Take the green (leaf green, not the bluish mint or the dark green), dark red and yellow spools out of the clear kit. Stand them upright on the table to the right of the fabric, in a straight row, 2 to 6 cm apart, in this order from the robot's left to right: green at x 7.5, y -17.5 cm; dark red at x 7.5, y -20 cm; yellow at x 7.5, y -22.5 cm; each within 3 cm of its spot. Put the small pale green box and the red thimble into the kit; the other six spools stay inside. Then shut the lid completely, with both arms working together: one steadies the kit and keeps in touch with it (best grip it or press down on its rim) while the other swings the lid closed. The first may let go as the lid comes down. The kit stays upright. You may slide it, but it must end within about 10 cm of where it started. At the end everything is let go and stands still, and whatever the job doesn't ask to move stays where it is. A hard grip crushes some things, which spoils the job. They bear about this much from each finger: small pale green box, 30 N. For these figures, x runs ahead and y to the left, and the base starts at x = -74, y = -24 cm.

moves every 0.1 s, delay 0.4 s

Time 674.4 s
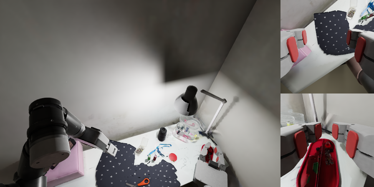C546 R613703336549522585587499450030e580623240 L456660317507598520593501462105e423608274 E500547

L500492499
L500495500
L499497500
L499499500
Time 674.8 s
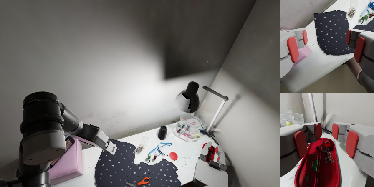C546 R617704337548519586587499451030e585627240 L460659316507598520593501464104e431609274 E500547

hold
hold
hold
hold
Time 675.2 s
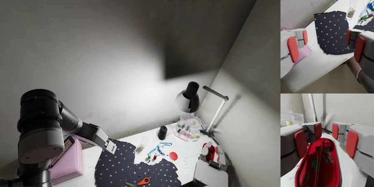C546 R617704337548519586587499451030e584627240 L460657316507598520593501464105e432608275 E500547

hold
hold
hold
hold
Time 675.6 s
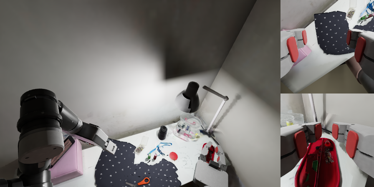C546 R617704337548519586587499451030e584627240 L460657316507598520593501464105e432608275 E500547

hold
hold
hold
hold
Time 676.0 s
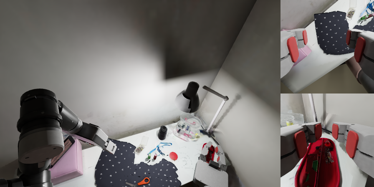C546 R617704337548519586587499451030e584627240 L460657316507598520593501464104e432608275 E500547

hold
hold
hold
hold
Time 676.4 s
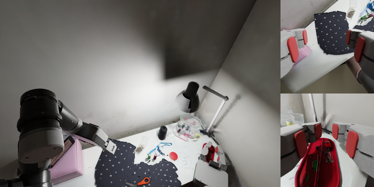C546 R617704337548519586587499451030e584627240 L460657316507598520593501464105e432608275 E500547

hold
hold
hold
hold
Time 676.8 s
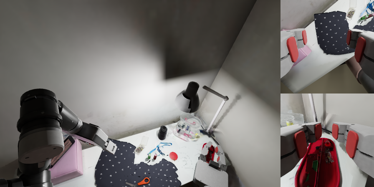C546 R617704337548519586587499451030e584627240 L460657316507598520593501464105e432608275 E500547

hold
hold
hold
hold
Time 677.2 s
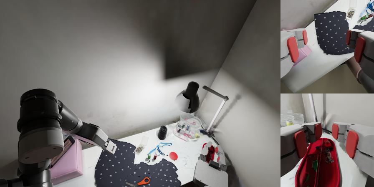C546 R617704337548519586587499451030e584627240 L460657316507598520593501464104e432608275 E500547

hold
hold
hold
hold
